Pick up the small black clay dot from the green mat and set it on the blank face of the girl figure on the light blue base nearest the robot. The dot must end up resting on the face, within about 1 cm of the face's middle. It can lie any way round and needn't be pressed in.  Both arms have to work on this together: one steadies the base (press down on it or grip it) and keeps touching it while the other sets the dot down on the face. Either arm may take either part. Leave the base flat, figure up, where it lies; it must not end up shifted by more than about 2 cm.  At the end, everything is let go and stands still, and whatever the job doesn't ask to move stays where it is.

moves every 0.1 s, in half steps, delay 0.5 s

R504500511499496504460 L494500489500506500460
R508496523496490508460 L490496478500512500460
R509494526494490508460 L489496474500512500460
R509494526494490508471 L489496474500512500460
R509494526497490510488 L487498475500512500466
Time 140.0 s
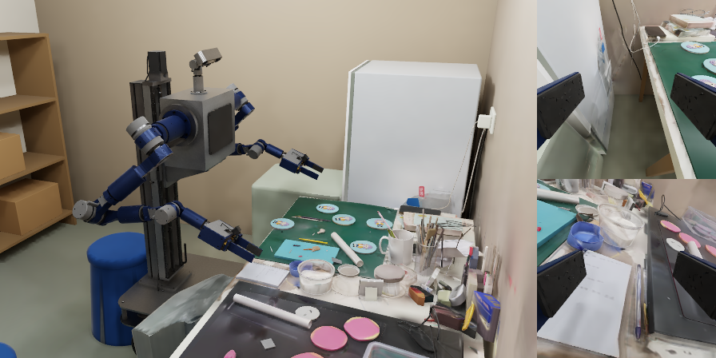C520 R494693592586538467477470407086e356674628 L562691782588537471468502405086e427676829

R505494515498494505500 L493496486499508498481
R507494514497494503500 L495496485499508498500e513494529
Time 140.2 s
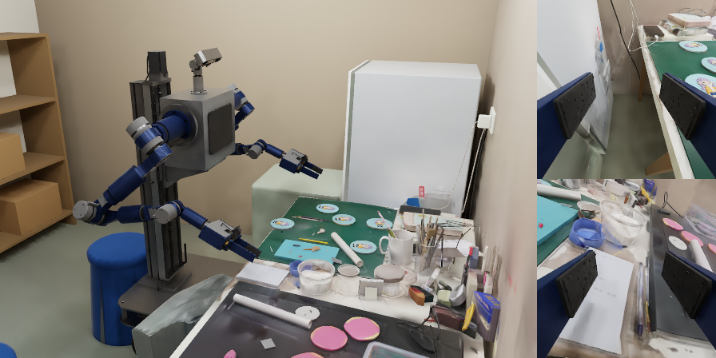C520 R494693594586541469481468407051e357674626 L561691780587537467464502407051e427676831

R508496523496490508500e521512499 L490498478500512500500
R509494526494488508500e527514497 L487496475502512499500
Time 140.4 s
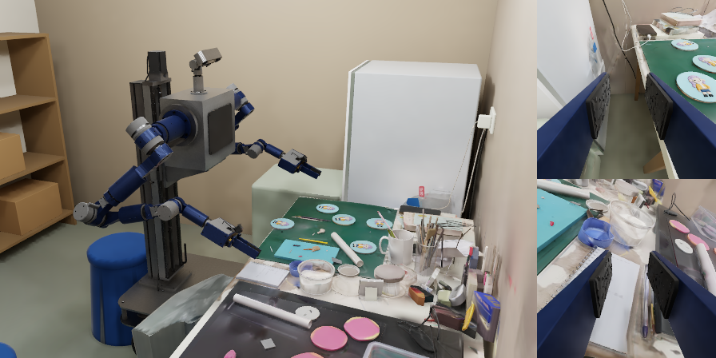C520 R495693597585544471486466407026e358675624 L560691777585538464460502408019e428675834

R509494526496490508500 L487496475500512500500
R509496524497490510500 L489498474498512501500
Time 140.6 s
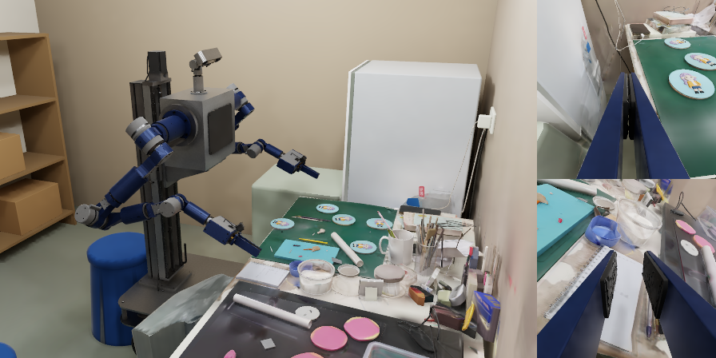C520 R495693599585546473489465407023e360676622 L558691775584537461457502410000e429675836

R507494514498494505500 L494498483500508500500
R508494516497494503500 L492496484499508498500e518492527
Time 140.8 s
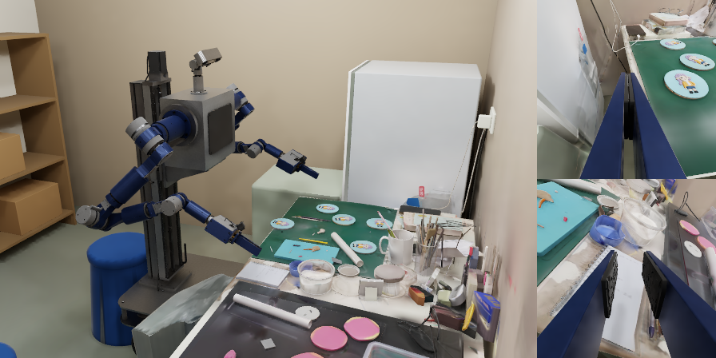C520 R496694602584549476495464407023e362677622 L558691773582538458454502411000e431674839

R508496523496490506500 L490496478499512498500
R511496526494490508500 L487498475502514499500
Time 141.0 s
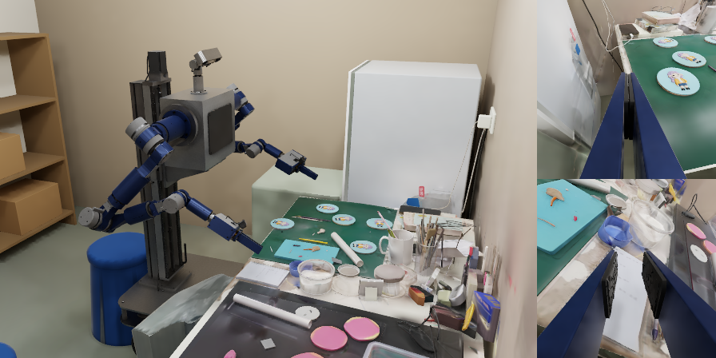C520 R497694604583552479499463407023e365678621 L556691770580538454450502414000e432673842

R511496526495490510500e543522521 L487496475500512500500
R511494526496490508500 L489496474500512500500
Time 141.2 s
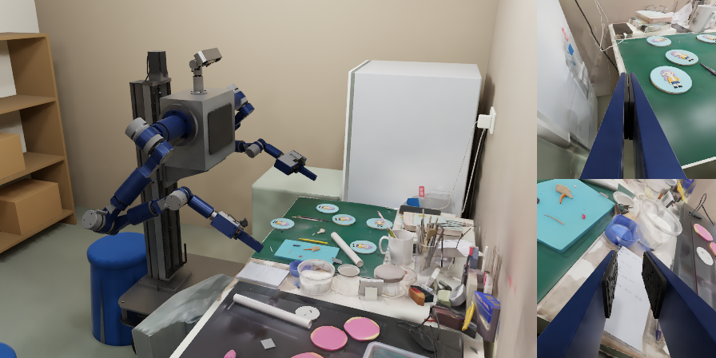C520 R497693606582554480502462407023e367679619 L555691768579538452447502415000e434673844

R506494517 L494498483500508500500
R505494515498494505500 L492496484500508500500
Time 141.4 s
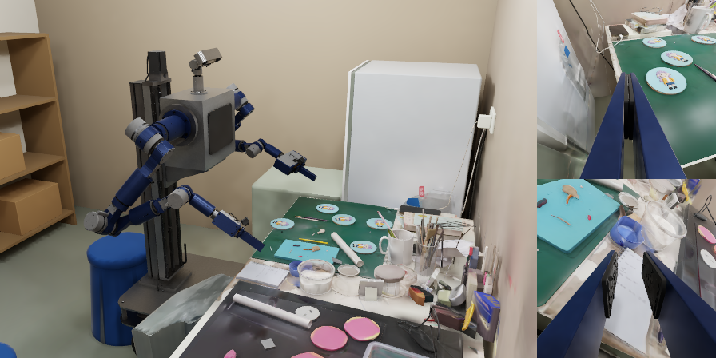C520 R498694609581556483507462408023e370680618 L554691766577538449444502417000e436672847

R508496523497492510500 L488498479500512500500
R511494526496492508500 L487498475500514500500
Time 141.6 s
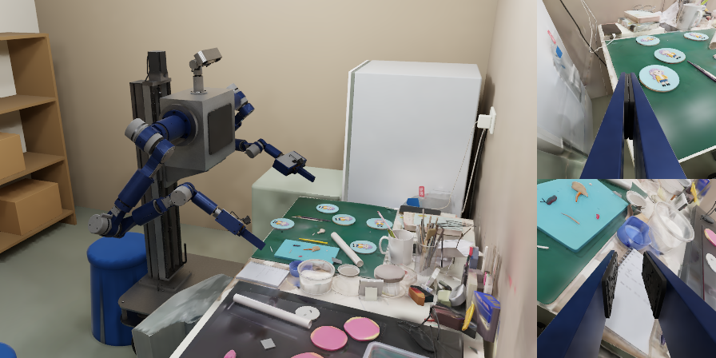C520 R498694612579560485513460409023e374682620 L552692763574539445440502420000e438671850

R509494526496492508500 L488496472498512501500
R509494526497492510500 L488498472500512500500
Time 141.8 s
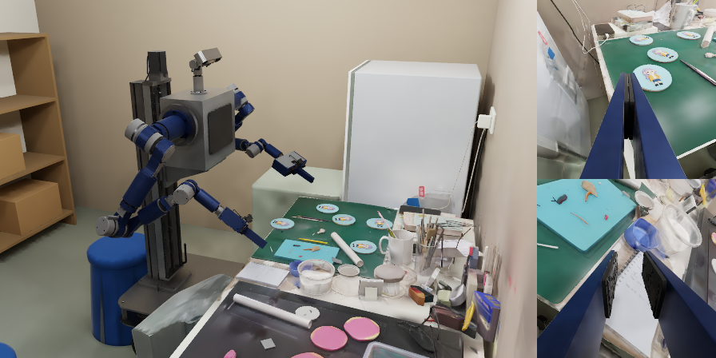C520 R499694614578561487516460410023e378684626 L552691761573539443438502422000e440671851

R507492513497496503500 L493496486499508498500e527490522
R507494513495494504500 L493496486499508498500e530488523
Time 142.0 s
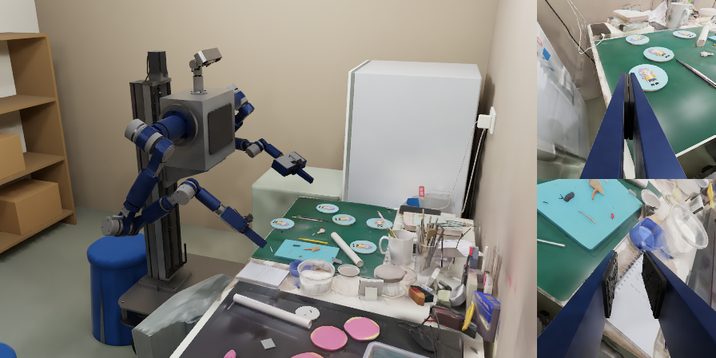C520 R500694616576564489521460411023e382686630 L550691759570539440434502425000e442671853

R506498521494490508500 L487500477500512500500
R509498526496490508500 L489498474500514500500
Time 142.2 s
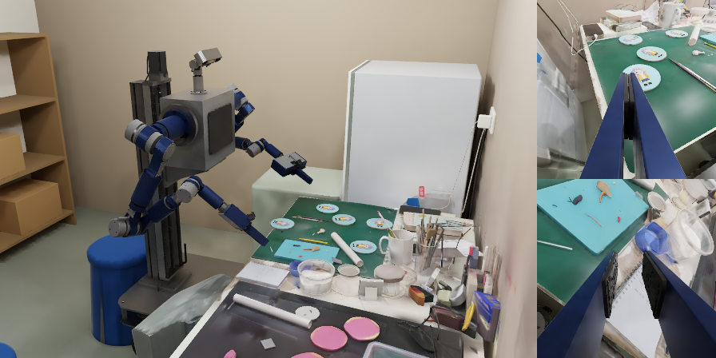C520 R500695619574567491526460412023e388687632 L549691756567539437431502428000e445670855

R511498526496490508500 L489498474500512500500
R511496524497490510500e548500487 L487498475500512500500
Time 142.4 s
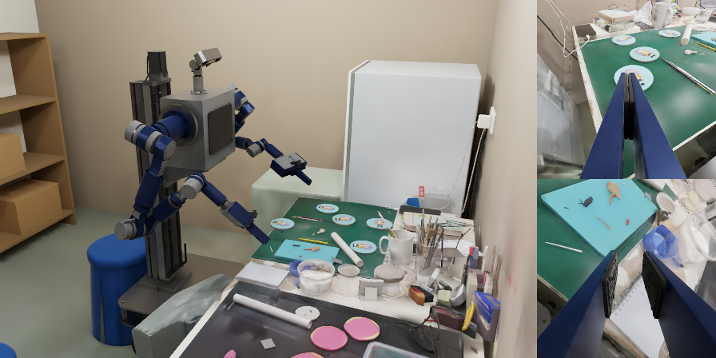C520 R501694621572569493528461413023e391688629 L548691754565539435429502430000e448670857

R507496513498494505500e531498485 L493496486500508500500
R508496512497494503500 L493498486500508500500
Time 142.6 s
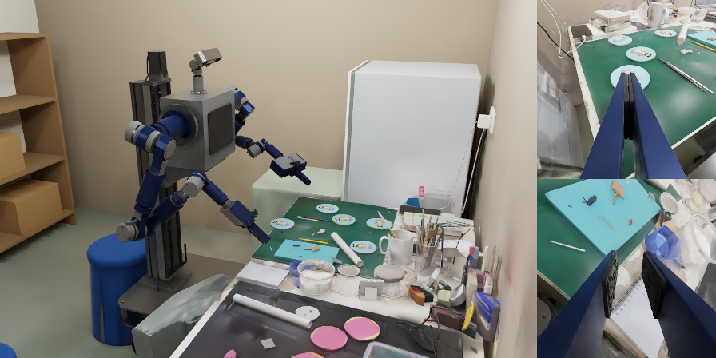C520 R501695624570571494533460415023e394688628 L547692752563539433426502433000e451669859

R510498522496492508500 L487500477498512501500
R511498526496490508500 L489498474498512501500
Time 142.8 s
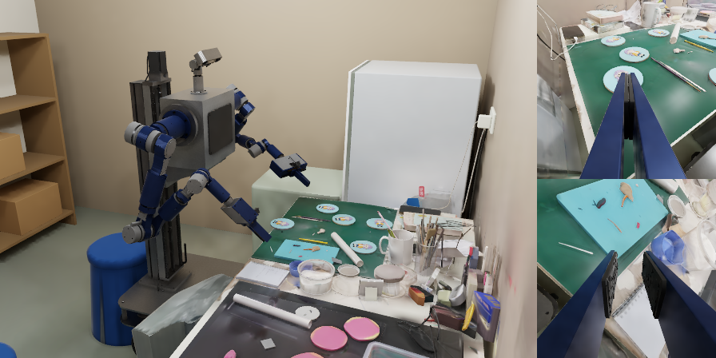C520 R502695627568573495538460416023e399688628 L545692749559539430423502436000e455668861

R509498526496490508500 L489498474500512500500
R509498524496490508500 L487500475500512500500
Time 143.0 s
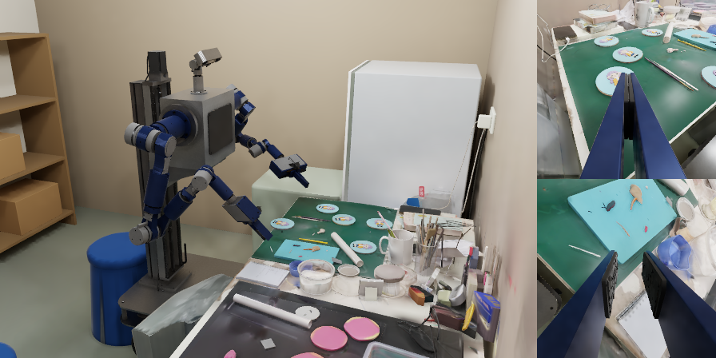C520 R503695628566575497541461418023e403688627 L544692748557540428421502439000e458668862

R509496514497494503500e526494484 L493498486500508500500
R509498514498494505500e528494484 L493498486500508500500e536488511
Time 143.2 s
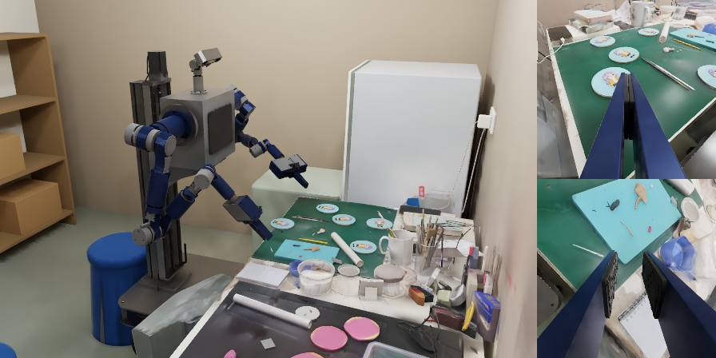C520 R503695631563578498545461420023e407688627 L543692745554540426419502442000e461667862

R509500520496490508500 L488500479500512500500
R511500526496490508500 L487500477499512498500
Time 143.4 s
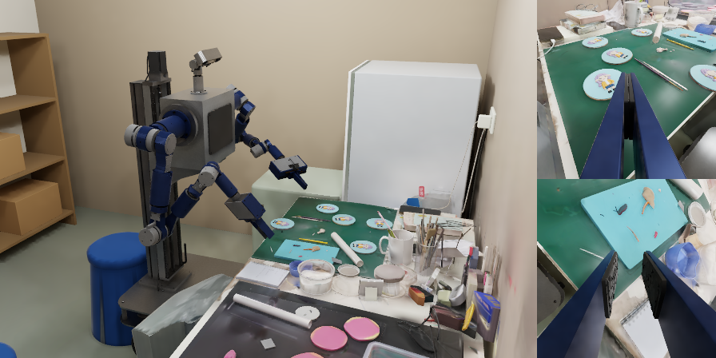C520 R504696634560580499550462422023e411688627 L542693742550540423416502446000e464667863

R509500526497490510500 L489500474500512500500
R509498526497490510500 L489500474500514500500e547488502
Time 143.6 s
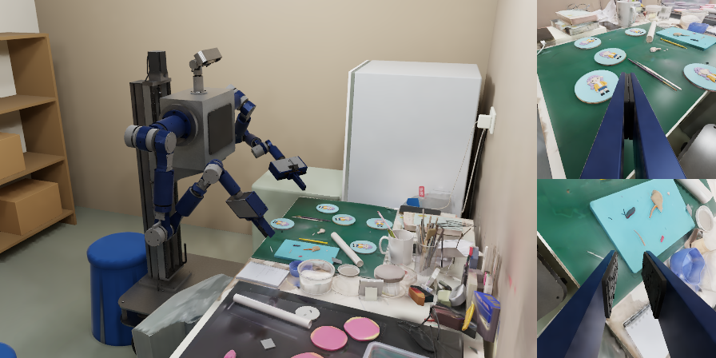C520 R505696636558581500552463423023e415687626 L541693741548540422414502448000e468666864

R509498514499494503500 L495496485500508500500
R509498514499494503500e521492493 L493498487500506500500
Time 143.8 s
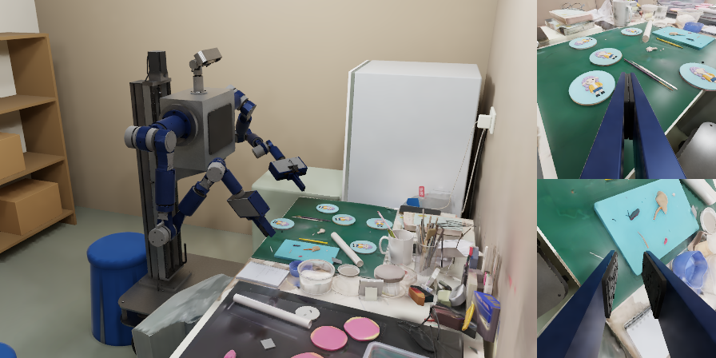C520 R505696638555583501557464426023e418686626 L539693738544540420412502452000e471665864

R508502523496490508500e534488494 L488500479500510500500
R511500526494490508500 L487502475500512500500
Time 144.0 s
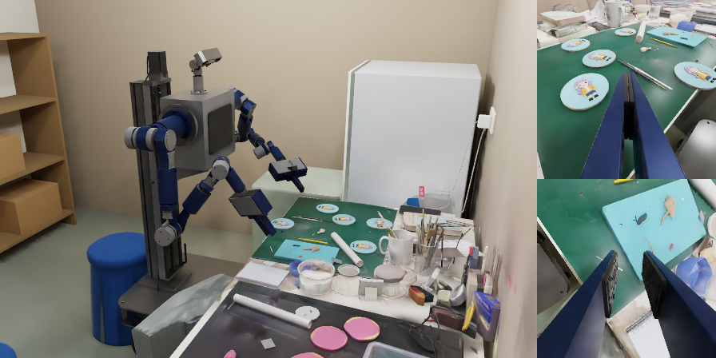C520 R506697641551586502561465429023e423685626 L538694735541540418410502456000e475665865

R511500526497490510500 L487500477500514500500
R511500526499490509500 L487500477500514500500e548484498
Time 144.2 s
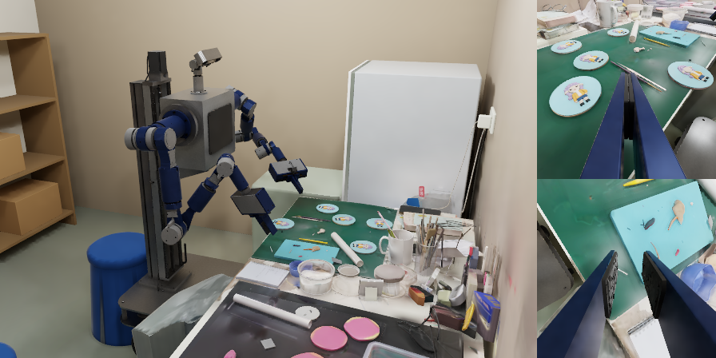C520 R506697643549587503563466430023e426684627 L537694734538541417409502459000e479664864

R510498516499494503500 L495498487500506500500
R508500516497494503500 L495500487498506501500
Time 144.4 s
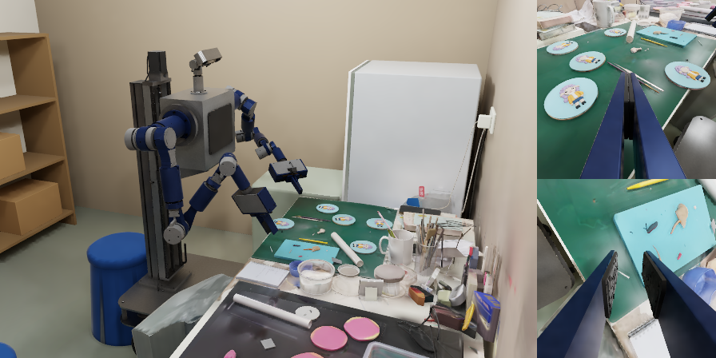C520 R507698645546589503567468433023e429683626 L536694731535541416407502462000e482664864

R508502523496490508500 L488502479498512501500
R511502526497490510500 L489502476500512500500
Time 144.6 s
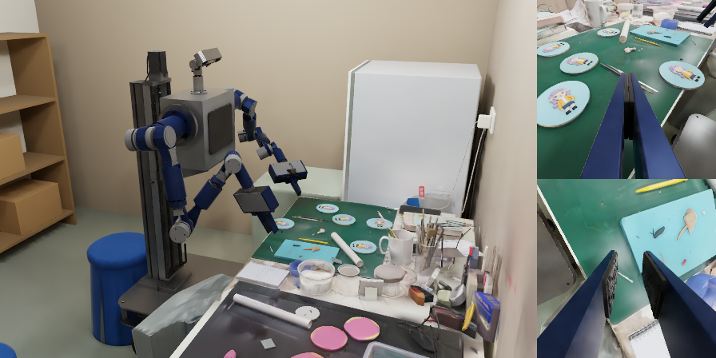C520 R507698648542591504571470436023e432682627 L534695729531541414406502467000e486663863

R511502526497490510500 L489502476500512500500
R511502526499490509500 L489502476500512500500
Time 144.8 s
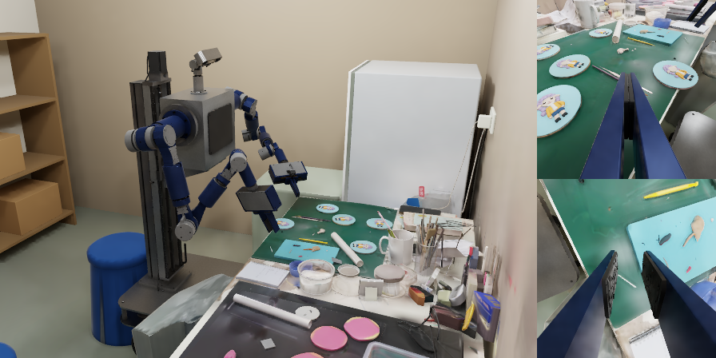C520 R508699650540592504573471438023e435681628 L534695727528541413405502470000e489662863

R508500516499494504500 L495498487500508500500
R508502516499494503500 L496498489500508500500
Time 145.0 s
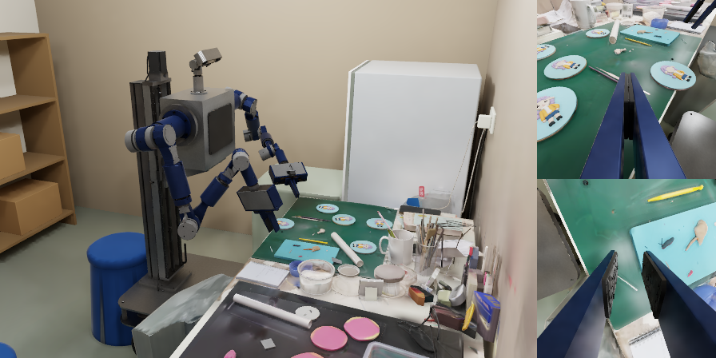C520 R508699652536593504576473441023e437680629 L532696724524541412403501474000e492662862

R510504522498490507500 L489504483501510502500
R511504526497490510500 L490504478501512502500
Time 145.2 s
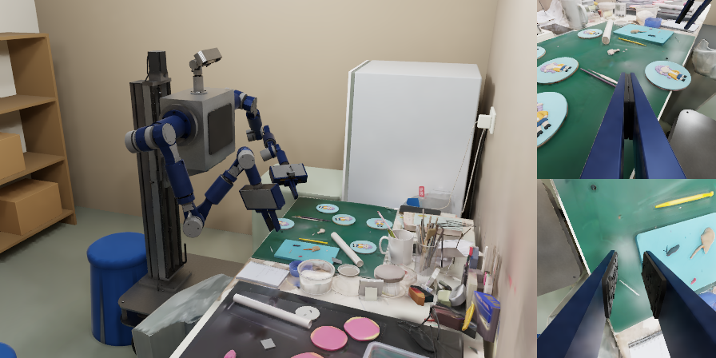C520 R509700655532595504579475444023e441678630 L530696722520541411402501479000e497661861

R511504526496490508500 L489504476500512500500
R510504528496488508500 L492504477500512500500e525498480
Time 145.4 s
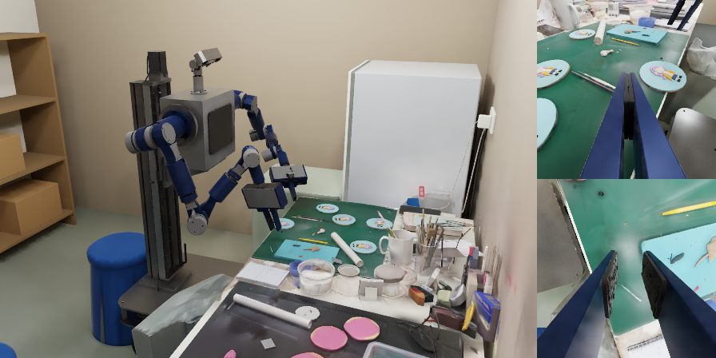C520 R510700657529595504581477446023e443677631 L530696720517541410402502482000e500660860

R508502516499494504500 L496502489498506501500e509502490
R508502516499494504500 L495502487499504503500
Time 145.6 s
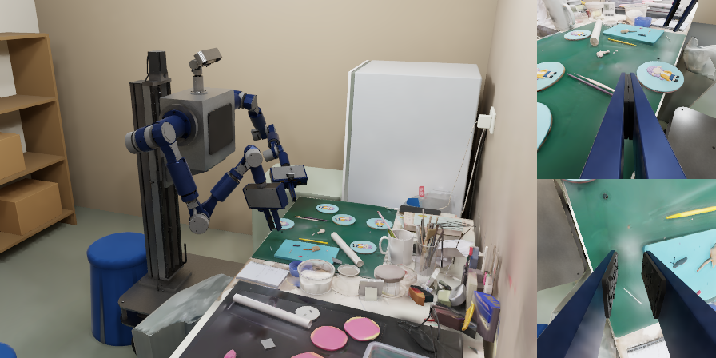C520 R510701659526596505584480449023e445676633 L528697718513542410401501486000e504659858

R509508520498492507500 L491506482500510500500
R510506522498492507500 L491504482500510500500
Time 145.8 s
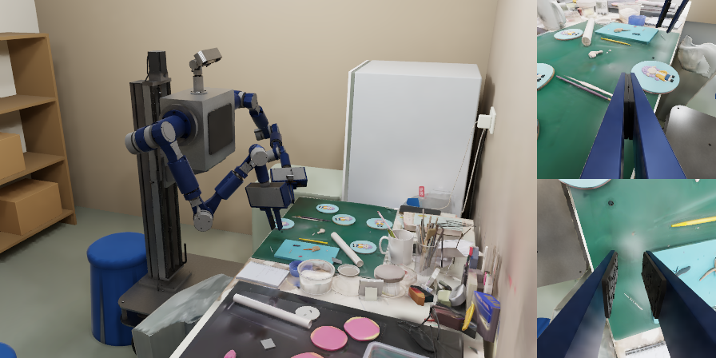C520 R511702662522597504586482453023e447674634 L527698715509542410400501491000e507658856

R509506520498492507500 L494504483500510500500
R509506520498492507500 L495504485500508500500
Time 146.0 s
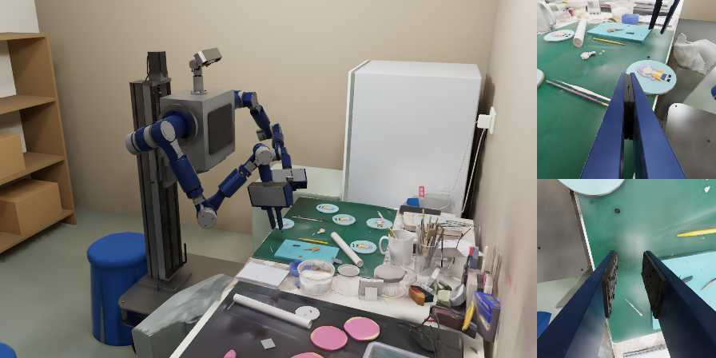C520 R511702664520598504588484456023e449673635 L526699714506542409400501494000e509658855

R509504518499492504500 L498502488499506503500e508502487
R507502514499494503500 L497502491499506503500
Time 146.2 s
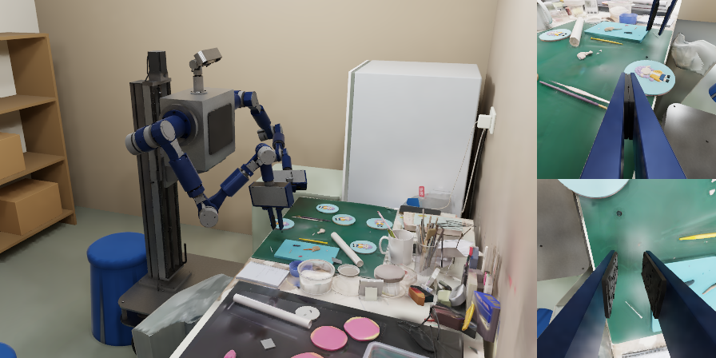C520 R511704665516599503590487458023e451672637 L525700712503542409400501497000e512657853

R507504513499496503500 L497502491499504503500
R506504511499496504500 L497504492500504500500
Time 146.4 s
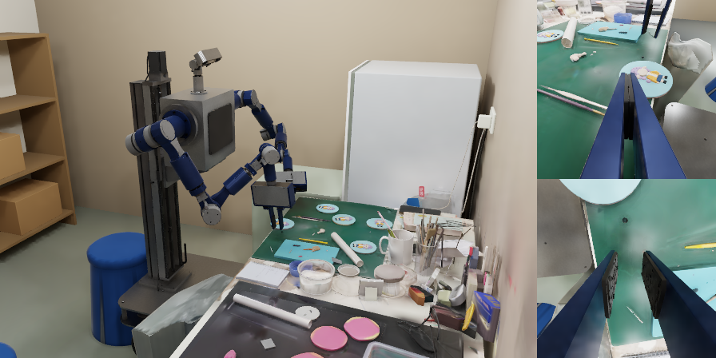C520 R512705667512599503592490461023e453670638 L523701710499543410400501502000e515656851

R506504511499496504500 L498504494501504502500
R508502510501496502500 L500504494
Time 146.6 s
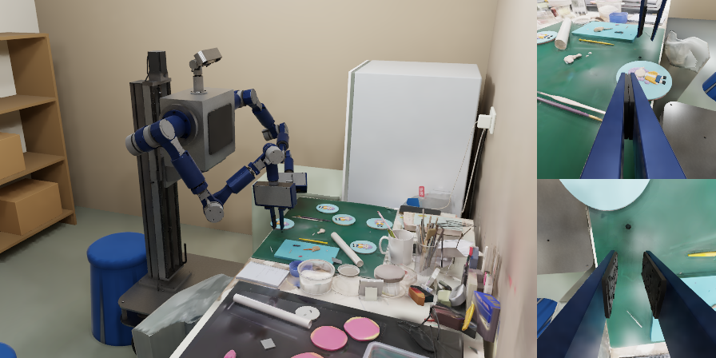C520 R512705669510599502593492464023e454669639 L522702708496542409400501505000e517655849

R508502510501496502500 L500502494501502502500
R507502508501496502500 L501502496500504500500
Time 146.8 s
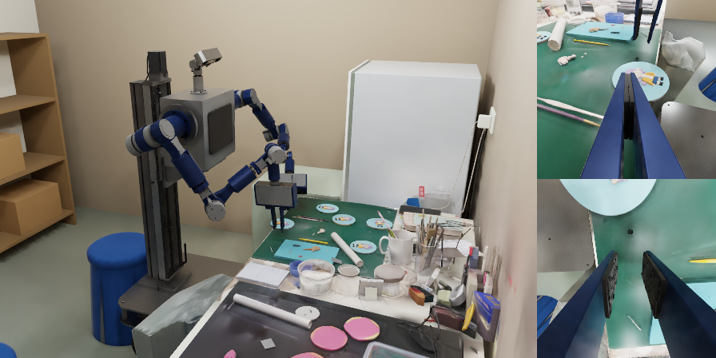C520 R512706670508600501593493465023e455668640 L522702707494542409400501507000e517656848

R507502508500496500500 L501502496498504501500
R505504509498496501500 L501502496
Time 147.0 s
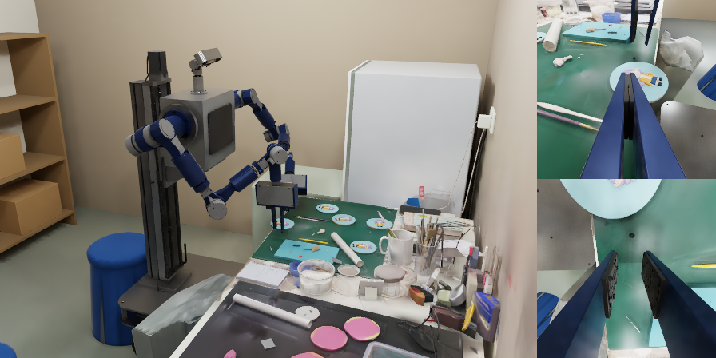C520 R513707671506600501594495467023e456667641 L521703706492542410400501509000e518656847

R506504511499496503500 L501502496501502502500
R505502509 L499504496
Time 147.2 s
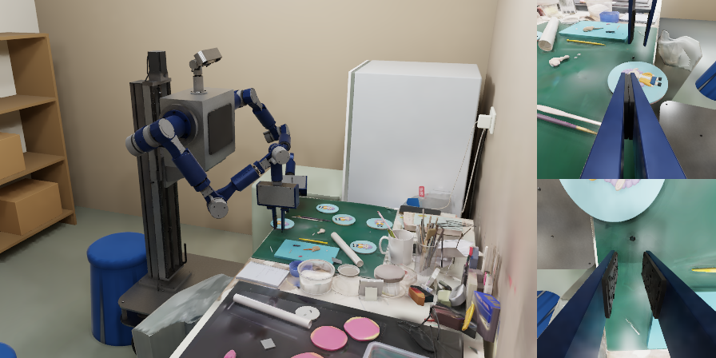C520 R513707672504600501595496468023e457666642 L521703705491543410401501510000e519656846

R505502509501496502500 L499502496501502502500e494512494
R507502508 L501502496501504502500
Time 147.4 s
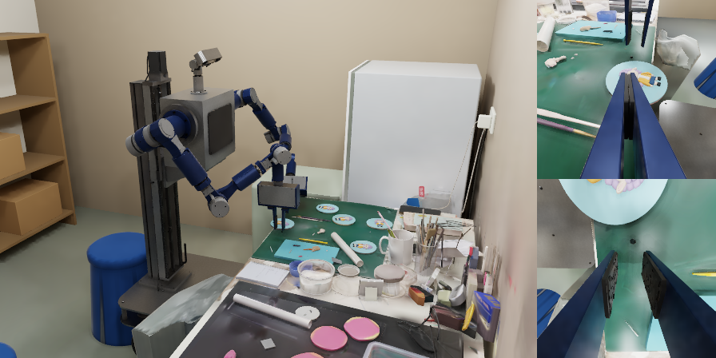C520 R513708673504600501595497469023e457666642 L521704705489542410401501512000e519657845

R507502508501496502500 L500502494
R505504509 L501502496500502500500e487518494
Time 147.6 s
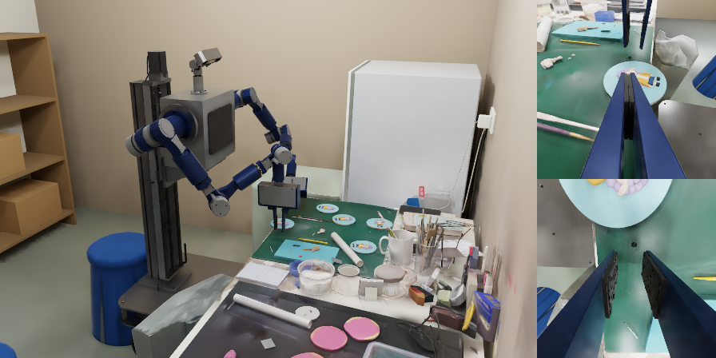C520 R513709674502600500596498471023e458665643 L520704704488542410401501513000e519657844

R505502509500498500500 L501502497e479524495
R506500504
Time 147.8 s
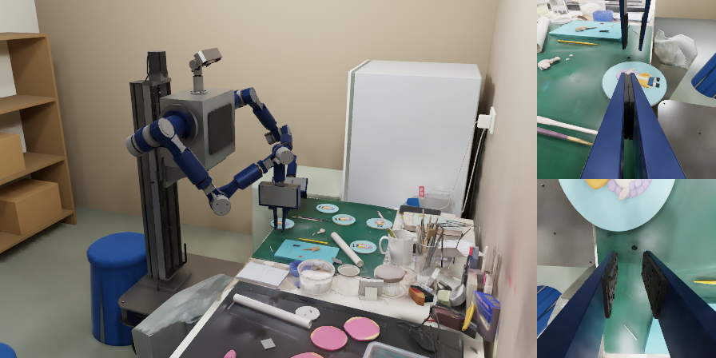C520 R513709674501600499596499472023e458665643 L520705703487543411401501515000e520657843

R505498502 L503500503
R504498501 L505498502
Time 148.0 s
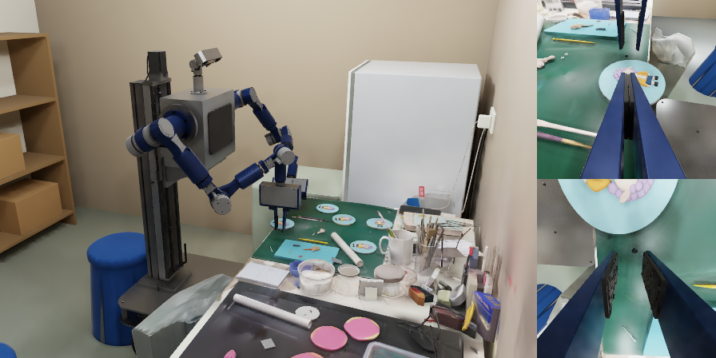C520 R514709675500600499596500473023e459664644 L520705702486543411401500516000e519658842

R505498502 L505498502
R503498503
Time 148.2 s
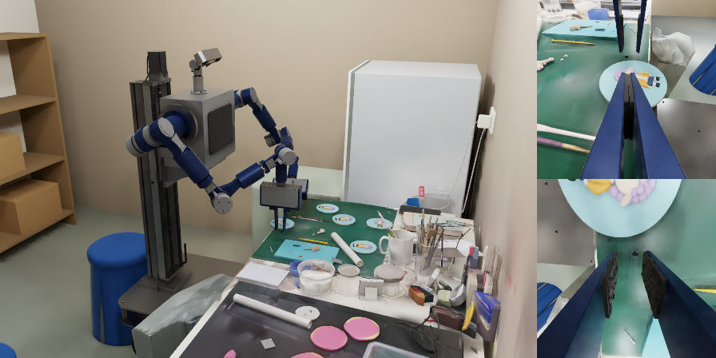C520 R514710676499600499597501474023e459663644 L520706702485543411401501517000e518660841

hold
hold
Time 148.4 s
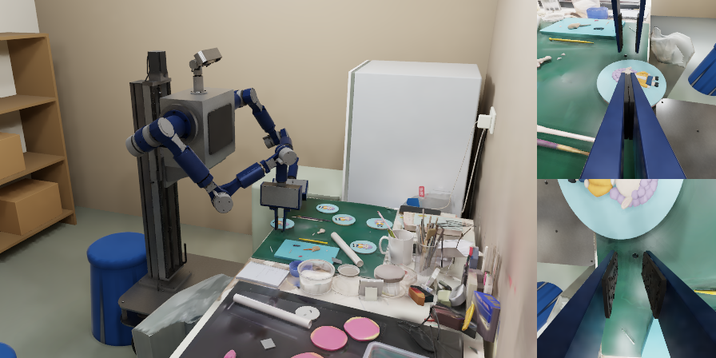C520 R514710676499600499597501474023e460663644 L519706702485543411402501517000e517661841

hold
R502504499 L501502497
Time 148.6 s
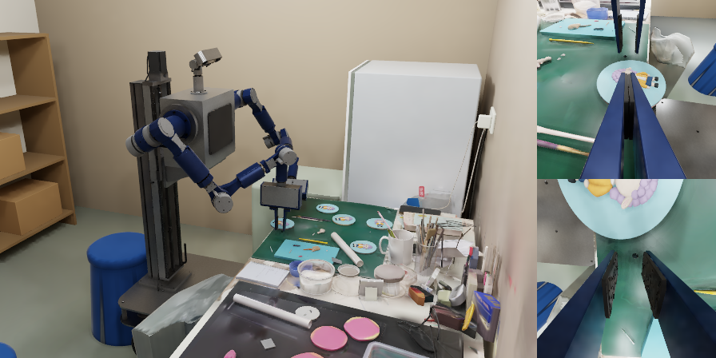C520 R514710676499600499597501474023e460663645 L519706702485543411401500517000e517661841

R504506499 L502504495
R506506498 L502504493
R504504499 L501502496e472530493
R502506499 L501502496e463538492
R502508499 L501506496
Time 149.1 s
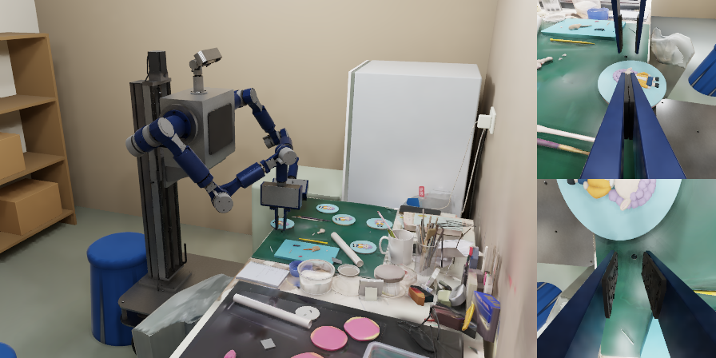C520 R514710676500600499597500474023e460663645 L519706702485543411401500517000e518661841

R502508499 L499508496
R502504499 L501502497e475524490
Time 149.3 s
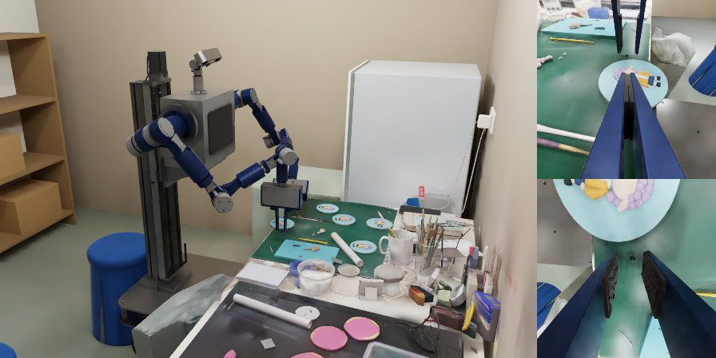C520 R515711676500600499597500475023e460663645 L520706701485543411401500517000e516662840

R499506498 L501502496e470530487
R500508500 L498504494
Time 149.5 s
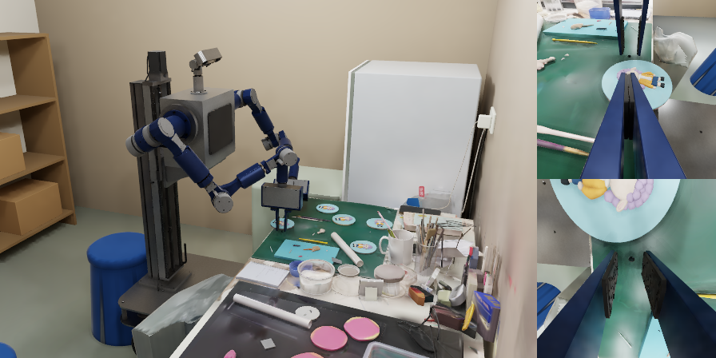C520 R515711676500600499597500475023e460663645 L520707701485543411401500517000e514665839

R500508500 L499504496
R500506500 L501502497
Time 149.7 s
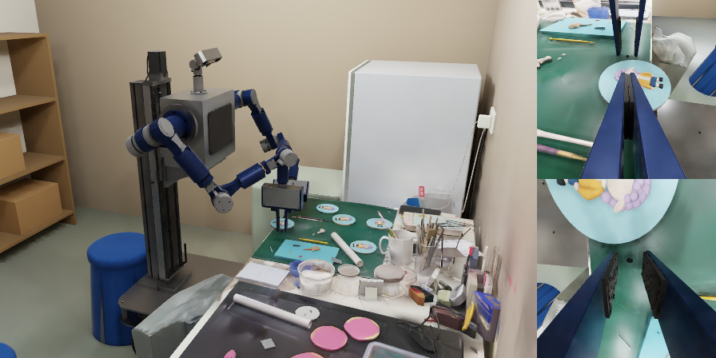C520 R516712676500600499597500475023e460663645 L520707700485543411401500517000e512667839

R500508500 Le482516492
R500508500 Le478518491
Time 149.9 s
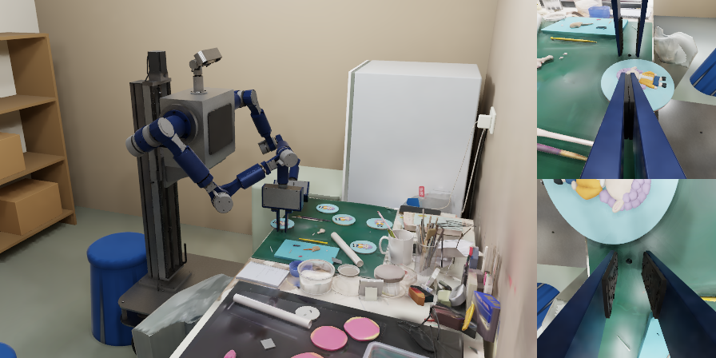C520 R516712676500600499597500475023e459663644 L520707700485543411401500517000e510669838

R500500500 L500500500
R500500500 L500500500
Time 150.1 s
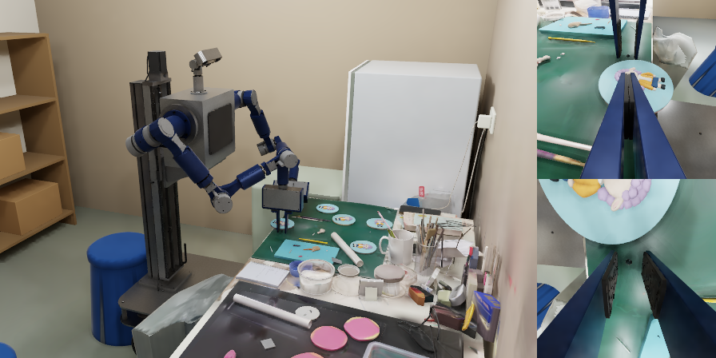C520 R516713676500600499597500475023e459664644 L520708699485543411401500517000e509670837

R500500500
R499498498
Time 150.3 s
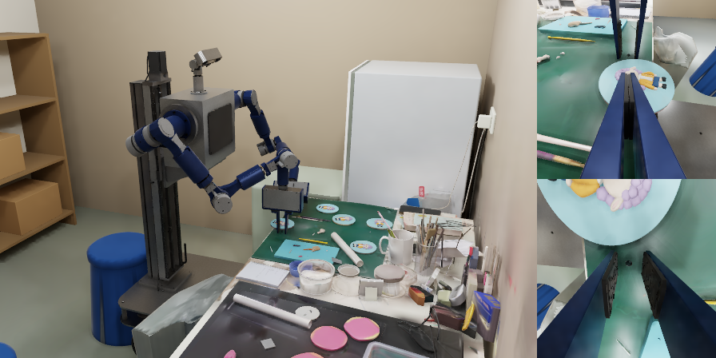C520 R516714676500600500597500474023e459664644 L521708699485543411401501517000e508671836

R497498499
hold
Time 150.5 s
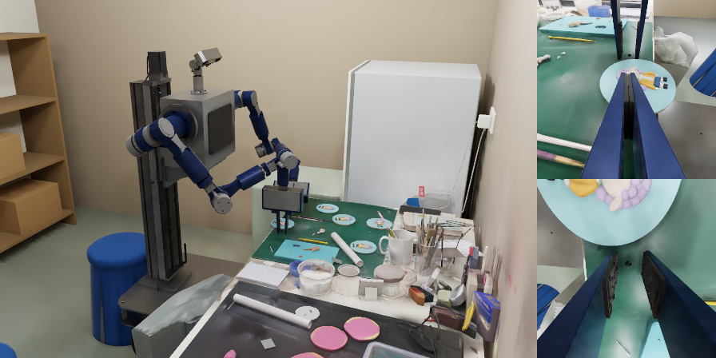C520 R516713676500600500597500474022e459664644 L520708699485543411401500517000e507672836

hold
hold
